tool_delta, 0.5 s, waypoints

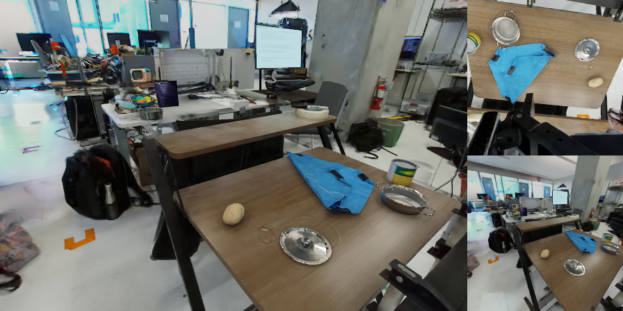R 356 -107 324, -16 97 19, -72 1 -69, 85. Camera 355, 1 42 91, 100 -3 0

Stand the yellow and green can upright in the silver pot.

R490354669503513520500
